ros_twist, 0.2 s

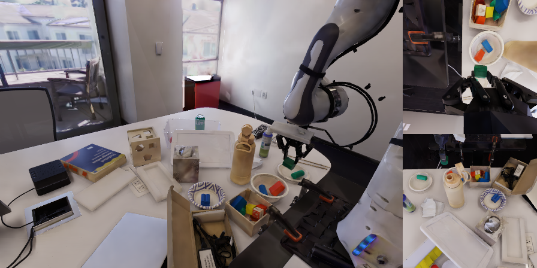R 308 -191 186, -4 -8 -100, 100 9 -4, 39. Camera 36 535 641, 66 -59 -46, -66 -75 4

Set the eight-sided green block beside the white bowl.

twist: {linear: {x: 0.002, y: -0.095, z: -0.087}, angular: {x: -0.04, y: -0.03, z: -0.02}}
gripper: {position: 0.000}
